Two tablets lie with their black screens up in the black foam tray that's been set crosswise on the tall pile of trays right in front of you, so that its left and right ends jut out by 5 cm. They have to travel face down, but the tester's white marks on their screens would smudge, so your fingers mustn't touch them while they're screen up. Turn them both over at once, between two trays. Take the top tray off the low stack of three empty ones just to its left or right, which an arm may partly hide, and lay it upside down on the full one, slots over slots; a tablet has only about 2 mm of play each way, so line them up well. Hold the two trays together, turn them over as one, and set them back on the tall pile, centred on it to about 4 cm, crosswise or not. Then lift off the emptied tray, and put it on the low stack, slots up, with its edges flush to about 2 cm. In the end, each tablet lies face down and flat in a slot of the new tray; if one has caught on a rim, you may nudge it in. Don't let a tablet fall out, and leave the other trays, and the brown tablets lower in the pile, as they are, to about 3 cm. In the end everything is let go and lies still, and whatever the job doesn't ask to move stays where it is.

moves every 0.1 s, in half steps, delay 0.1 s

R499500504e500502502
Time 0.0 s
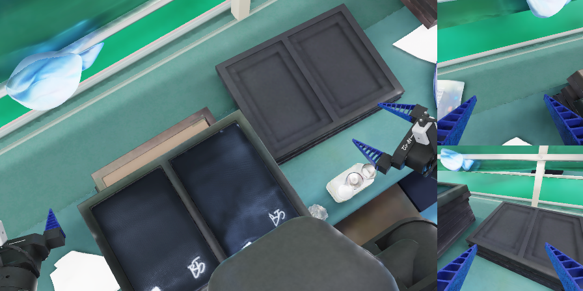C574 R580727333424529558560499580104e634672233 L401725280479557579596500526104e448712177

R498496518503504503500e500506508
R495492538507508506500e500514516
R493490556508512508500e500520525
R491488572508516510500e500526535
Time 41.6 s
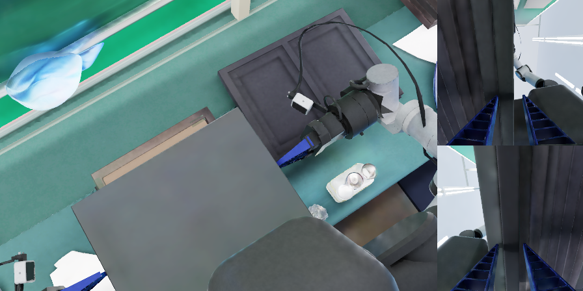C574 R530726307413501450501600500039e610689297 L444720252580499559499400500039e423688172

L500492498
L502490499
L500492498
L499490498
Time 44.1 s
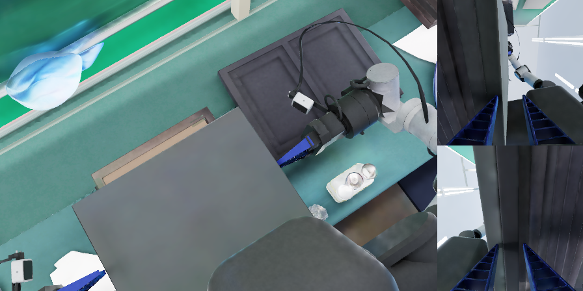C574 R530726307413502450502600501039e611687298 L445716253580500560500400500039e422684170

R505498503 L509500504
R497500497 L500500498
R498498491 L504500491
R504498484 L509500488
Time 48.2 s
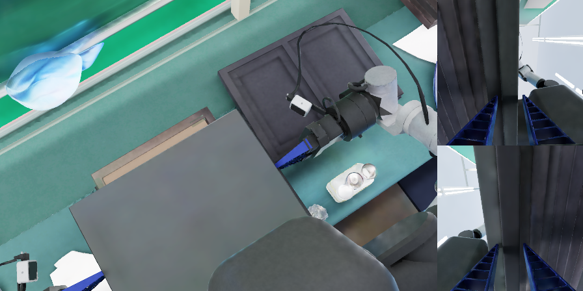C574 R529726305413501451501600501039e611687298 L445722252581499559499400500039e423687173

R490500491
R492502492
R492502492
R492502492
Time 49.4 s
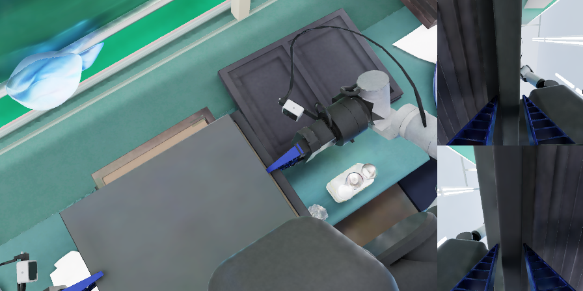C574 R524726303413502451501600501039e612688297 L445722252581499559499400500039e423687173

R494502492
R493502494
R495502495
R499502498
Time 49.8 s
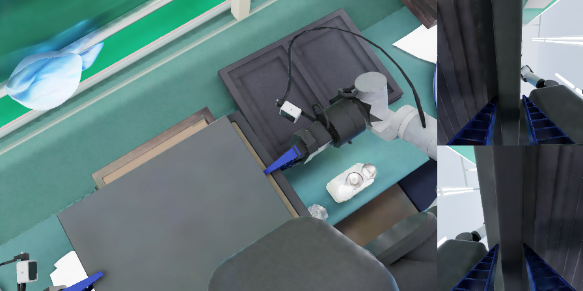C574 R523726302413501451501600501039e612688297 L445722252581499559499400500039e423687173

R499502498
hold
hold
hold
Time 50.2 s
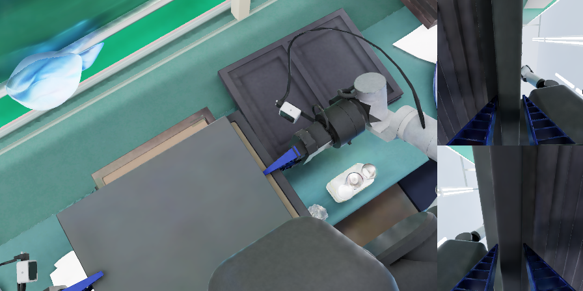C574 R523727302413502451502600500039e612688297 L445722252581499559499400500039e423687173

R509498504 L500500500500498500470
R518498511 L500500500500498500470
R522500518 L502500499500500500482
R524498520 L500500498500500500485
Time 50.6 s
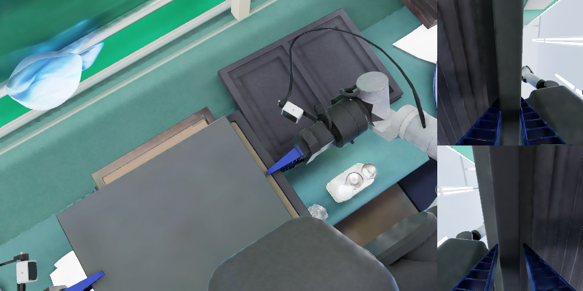C574 R525727302413502450502600500039e612688297 L445722252580499560499400500024e423687173

R524496520 L500500498500500500485
R522496520 L500500498500500500485
R522498520
R522498520
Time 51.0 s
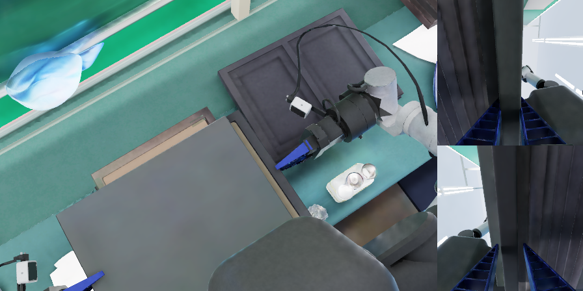C574 R530727305414502450502600500039e611687298 L445722252580499560499400500024e423687172

R513494513 L500498500
R506492508 L500496500
R518458519502502500500 L501470502494500499490
R532424528502502499500 L502446507491500496490
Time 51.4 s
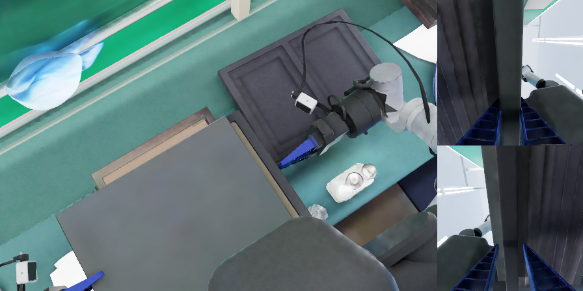C574 R533725307413502450502600500039e612685298 L445721252580500560499400501024e422686172

R538404540507502496500 L505428515482500488490
R535402541510502494500 L507424522472500479490
R529408544512502493500 L508430529470502478490
R525418543515502489500 L509436531470502478490e492478500
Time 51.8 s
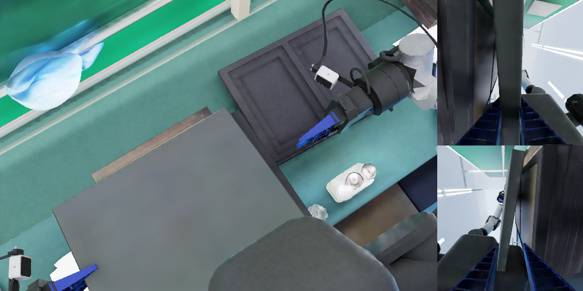C574 R540707315413508452506600505039e619672300 L445708255580502560489402518024e419677168

R520424544517504488500e516444502 L510438537470500478490e493488504
R518424545517504488500e512450501 L508438543472500481490
R515430547519504488500 L508444545470500480490
R514434546520504486500 L509446547470500478490
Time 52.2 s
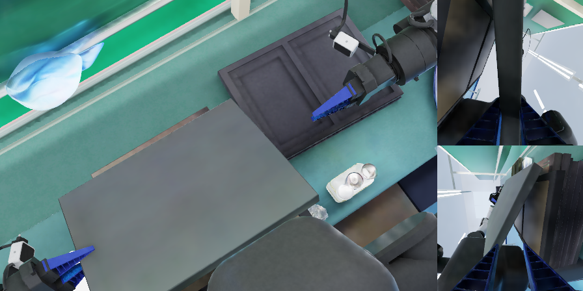C574 R544691325413523456517597517039e622658301 L447695264581505559473414543024e417672170

R512440546520504484500 L512452546470500478490e493504521
R510444544520504484500 L512454546470500478490e494512523
R507448541520504486500 L511456548472498479490
R506454536520504486500e492470506 L512462546472498481490
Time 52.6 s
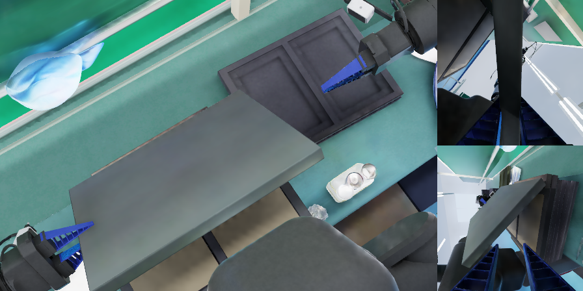C574 R547680334415538463528591529039e621648302 L449687273581506559461431561024e415671175

R504466528517502488500 L512470536476500482490
R501472521516502492500 L511476529479500485490e500514518
R500478516514502491500 L510482525479498485490e503520515
R501480515515502489500 L510480527479498483490
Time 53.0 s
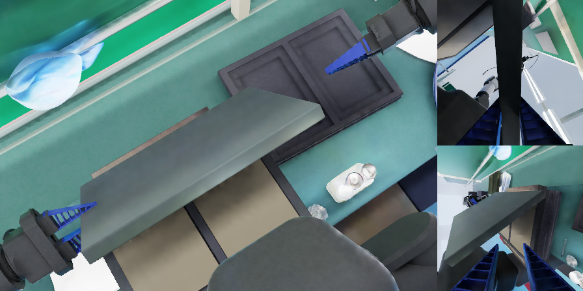C574 R547675339418549469537585538039e620642302 L451683279581507558453449572024e413671179

R501482513515504489500 L512484526476498482490
R500488508517504488500 L515488524474498479490
R499496504518504486500 L516490520472498479490
R498500500518502486500 L518494521470498478490e502512511
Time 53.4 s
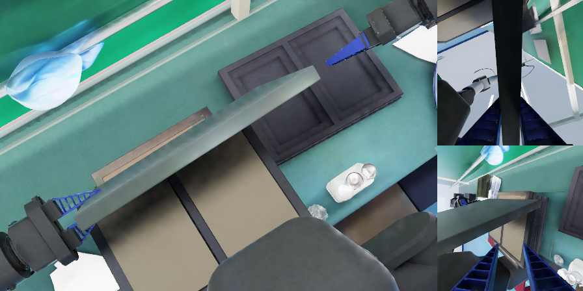C574 R547673341422558477544578545039e620634300 L453682283581508558447468579024e413671181

R500504498516502483500 L518494521470498478490e503516511
R501510496515506481500 L520490521473498477490
R493504496516504485500 L522492522473496477490
R489500493518504486500e503474470 L523494522473498477490
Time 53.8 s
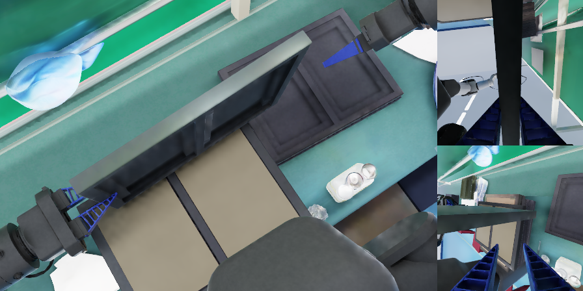C574 R547673341429570488554564554039e617616292 L457681288581508558442499581024e413672184

R485500492517504488500e508484473 L522494520474498479490
R478496490517500490500 L522494522474498479490e501512513
R478498490515502487500 L522494520474498479490e503516513
R474498490518502486500 L522492522476498480490
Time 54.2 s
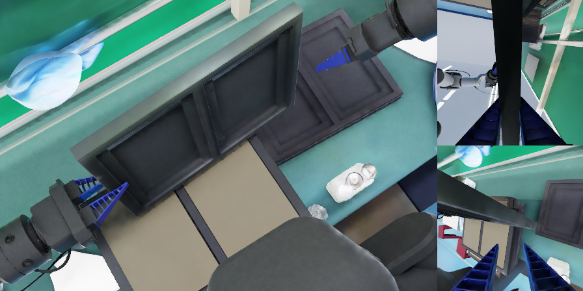C574 R544674340435576497561554558039e617611287 L461682291581508558442521579024e412672185

R474498488518502486500 L522494522474498479490
R472498487515502487500e493478480 L523498522475498477490
R472500489515502487500e490480483 L523500522475498477490
R470496489517500488500 L524500520475498477490
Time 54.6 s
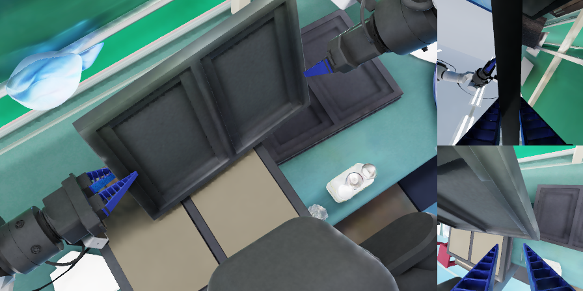C574 R539674338443582508567540562039e614604283 L465682295581507558445544571024e412673188

R472498487518502486500 L524500520475498477490e505518515
R474502488516502485500 L524502520475498477490e506520516
R474502488515502487500 L522500520477498478490
R474502490515502487500 L522502520476498480490
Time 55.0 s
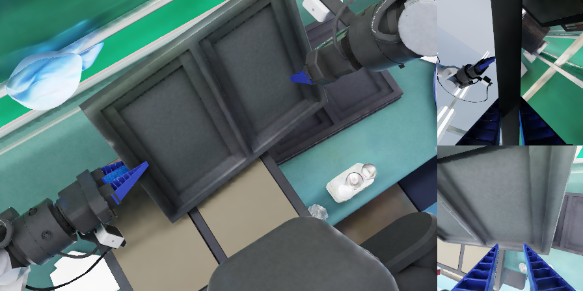C574 R534674336452585519572526565039e609598278 L469683299581506558453565560024e413675191

R474502488516502485500 L524500518477498478490
R485502492510500492500 L516498512485500486490
R485502492508498494500e480486489 L514500510487500487490
R481500493510502492500 L515500514481500483490e507518512
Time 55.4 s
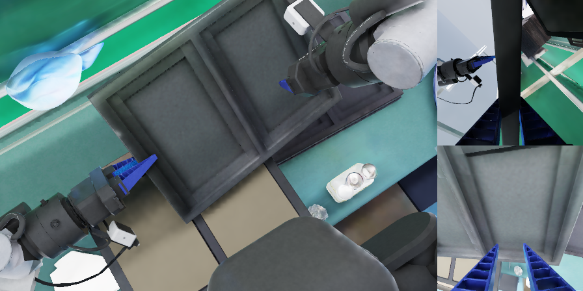C574 R530674334458587527574515565039e602592273 L473684302581505558461578549024e413676194

R481498491508500492500 L516500512485500486490e507520512
R485500492506500493500 L511496513487498487490
R485502494505502495500 L511500513485498486490
R483500494507500496500 L518498512485500484490
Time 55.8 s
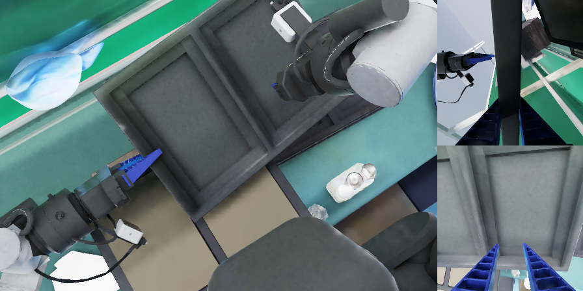C574 R527674333463587533576508565039e596588271 L475686304581504559468587538024e414678196

R487500495 L512496509490500489490
R489500495503500497500 L510496509492500492490
R487502495 L510496509490500489490
R485500494502500499500 L513496507488500489490
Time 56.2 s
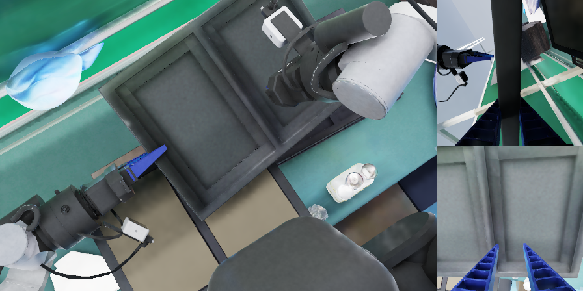C574 R524674332465587535576504565039e592586269 L477686306581503558474592531024e414678197

R487500495502500499500 L511496507490500489490
R489500493 L511494507492500492490e507514506
R493500496502500499500 L508496508494500492490e507516506
R493500496 L506494508496498493490
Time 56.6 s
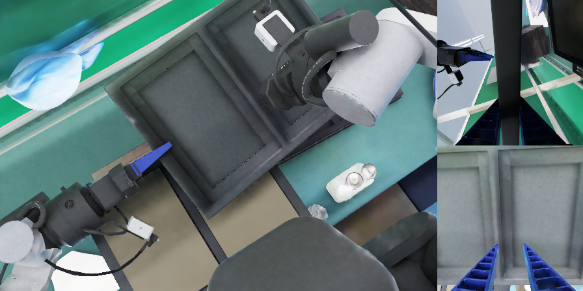C574 R522674332466587537576502565039e590585268 L479686307581503558480595524024e414679199

R493500496e504504509 L506496508495498495490
R495502497e507504512 L509494504495500495490
R495502497 L509494504495502495490
R495500497 L509494506495500495490
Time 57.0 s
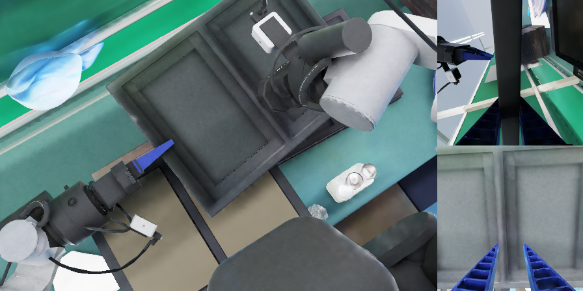C574 R521674331466586537576502565039e589586268 L481686308581502558483597520024e415680199

R494500499500500498500 L508494508496500493490
R494500499 L509494506496500493490
R493500496 L509496506495500495490
R493498496 L509496506495500495490
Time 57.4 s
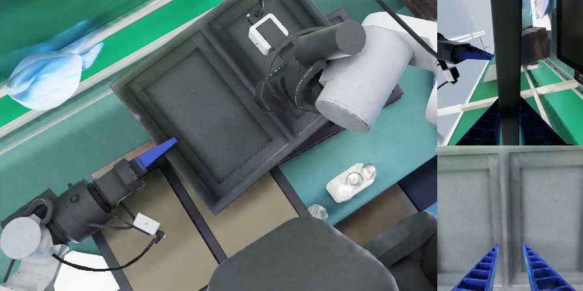C574 R520674331467587537576501565039e589585269 L482687309581502559486598516024e415680200

R494498499502500500500e502502507 L509494504495500495490
R496500499e504502507 L505494503
R497502497 L503494503e505510503
L501494502e505510503
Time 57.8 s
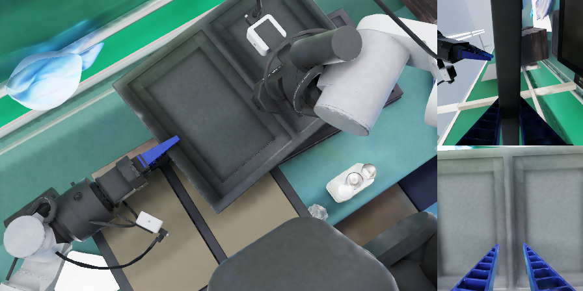C574 R520674331467586538576500565039e589585269 L483686310581502559488598514024e415680201

L502494500
L502496500
hold
hold
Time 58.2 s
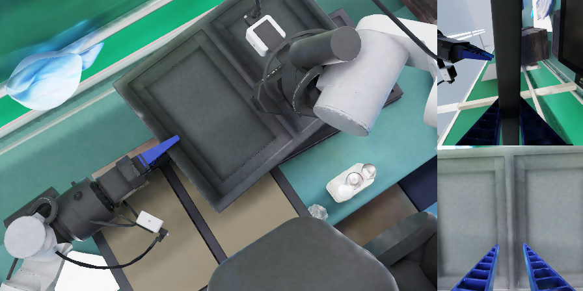C574 R519674331467586538576500565039e589585269 L483686310581501559488598514024e415681201

hold
hold
hold
hold
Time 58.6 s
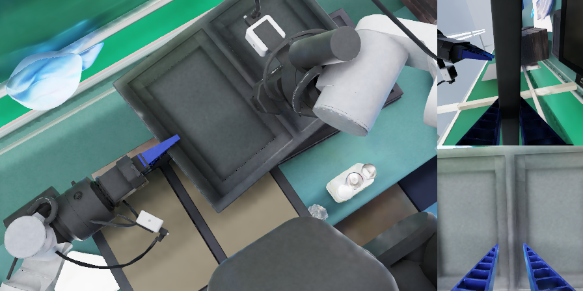C574 R519674331467586538576501565039e588585270 L483686310581501559488598514024e415681201

hold
R493512511e486498509
R480540532500500498500e453498534
R469566544e432502553
R473562535499498498500e443506550
R488532514e471506526
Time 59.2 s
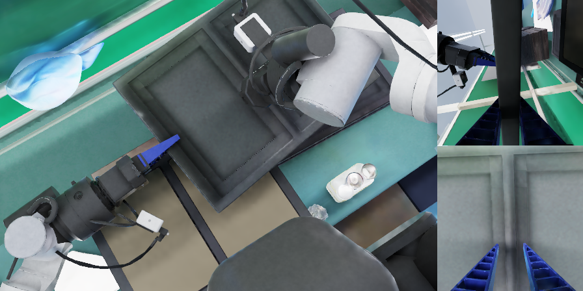C574 R515683337468587538576500565039e580585275 L483686310581501559489598514024e415681201

R495506505
hold
hold
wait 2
R498500500500500500468
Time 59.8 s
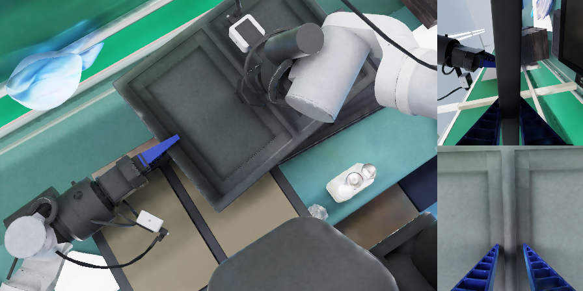C574 R514685338468587538576499565039e577586278 L483686310581501559488598514024e415681201

R500500500500500500468
R502502500500500500481
R502500500500500500488
R500500500500500500488
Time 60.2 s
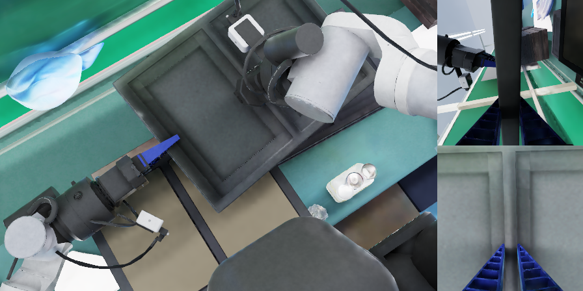C574 R514685338468587538576499565020e577586278 L483686310581501559489598514024e415681201

R500500500500500500488
L500498500500500500540
L500498500500500500540
L500502500500500500540
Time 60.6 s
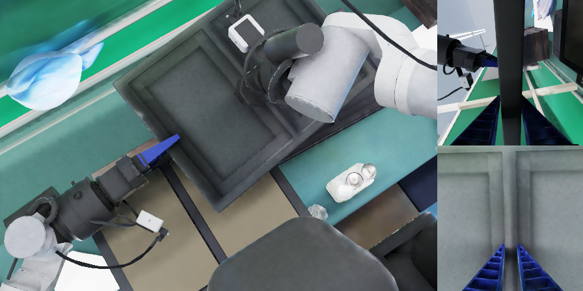C574 R514685338468587538576500565020e577586278 L483685310581501559489598514042e415681201

L498504501500500500523
L498504501500500500509
hold
hold
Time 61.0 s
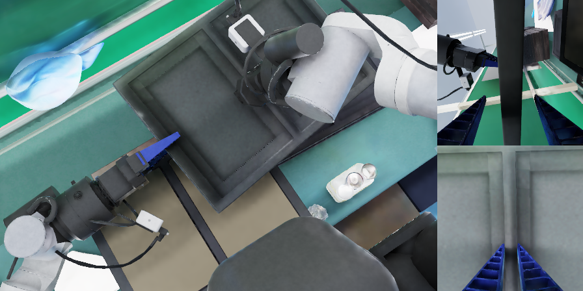C574 R514685338468587538576500565020e577586278 L483685310581500559489598514074e415681201

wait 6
R507500506
R512500509498502500490
R519500515
R522500518499504498490
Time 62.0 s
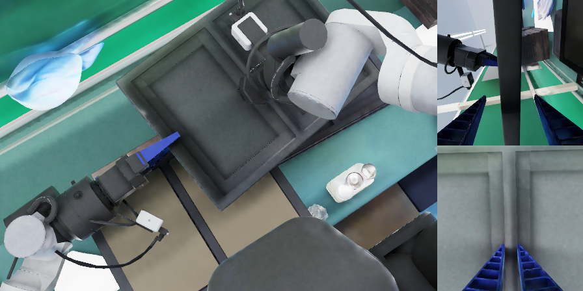C574 R516685339468587537576500565020e579586279 L483686310581500559489598514074e415681201

R524500518
R519500515e521510515
R521500515498502500490e522510518
R519500517496504499490
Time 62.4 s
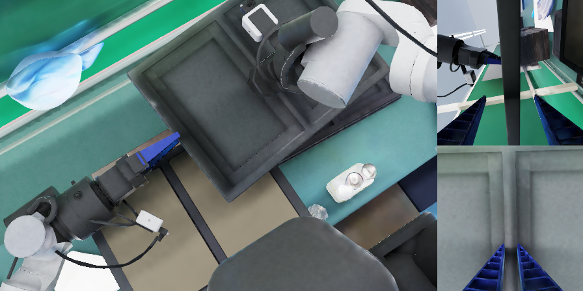C574 R520685342470588537577499564020e582588281 L483686310581500559489598514074e415681201

R522500520
R522500518
R522500518498504500490
R522498518
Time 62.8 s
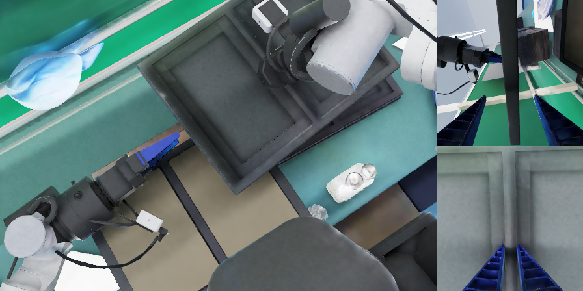C574 R525685346471589536578500562020e585589283 L483686310581500559489598514074e415681201

R522500518498504500490
R522500518
R520498519498502500490
R524500518497502497490
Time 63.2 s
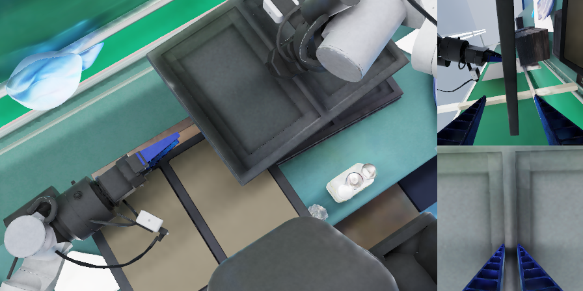C574 R529685349472589536579500561020e588591285 L483686310581500559489598514074e415681201

R524500520
R522500518498504500490
R522502518
R522500518498504500490
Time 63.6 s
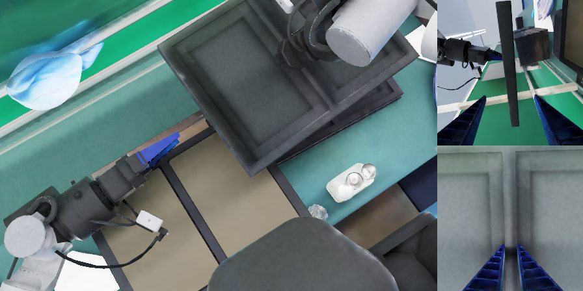C574 R534685353474590535581500559020e590593287 L483686310581500559489598514074e415681201

R524500518
R522500518499504498490
R522500518
R522500518498502500490
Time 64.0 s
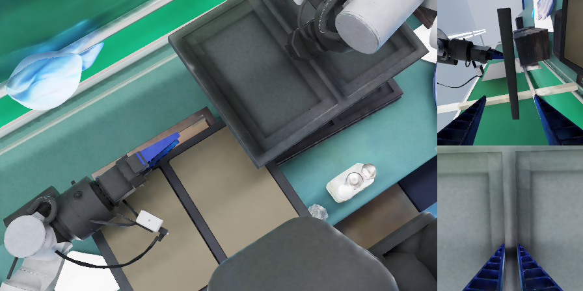C574 R539685357476591535582500557020e592594288 L483686310581500559489598514074e415681201

R524500518498502500490
R522500518498504500490
R522500520499504498490
R524502518
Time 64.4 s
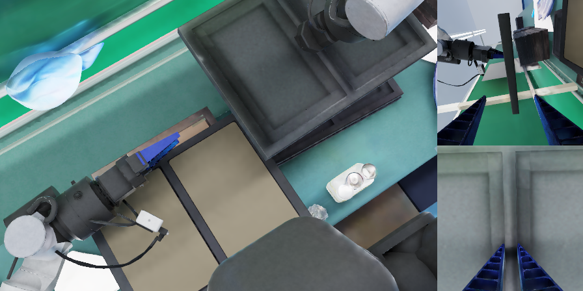C574 R544685361477591534583500556020e594596290 L483686310581500559489598514074e415681201

R522500518498502500490
R522500518496504499490
R522500518
R521500517
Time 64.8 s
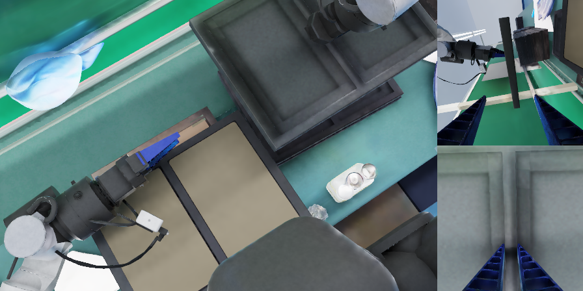C574 R548685364479592533584500554020e594597292 L483686310581500559489598514074e415681201

R521500517498502500490
R522500518498504500490
R519498517498504500490
R517498514
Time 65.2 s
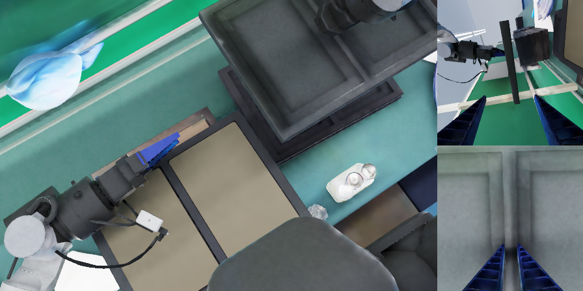C574 R552685368480593532585500553020e596599293 L483686310581500559489598514074e415681201

R515500514498502500490
R514500512
R512500511
R508500508498502500490
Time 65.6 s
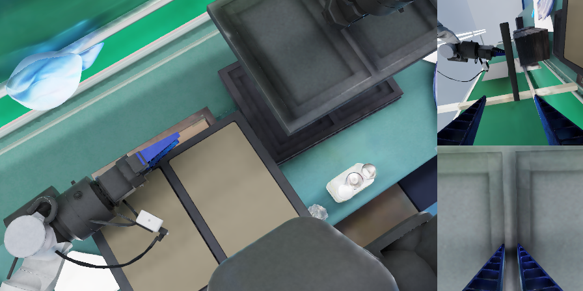C574 R556686370481593532585500552020e596600295 L483686310581500559489598514074e415681201

R508500508
R506498508
R506498508
R507498506498502500490
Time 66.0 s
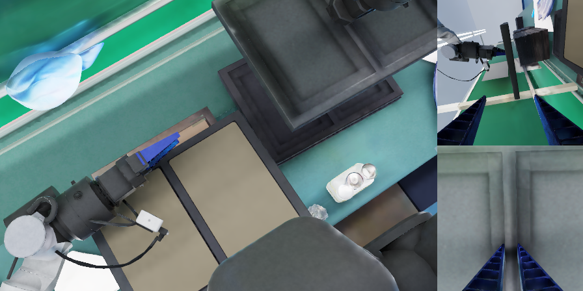C574 R558686372482593531586500551020e596601296 L483686310581500559489598514074e415681201

R505500505
R505500505
R503498505
R503498505
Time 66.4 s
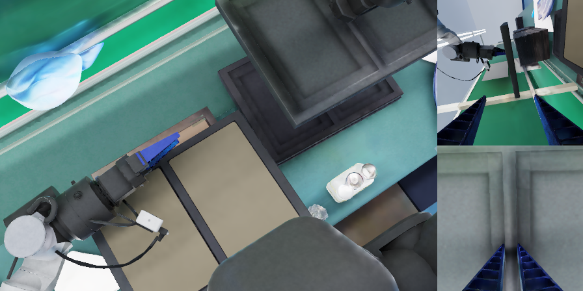C574 R560686373482594531586500550020e596602297 L483686310581500559489598514074e415681201

R503498503
R503500503
R503500503
R505500505498502500490
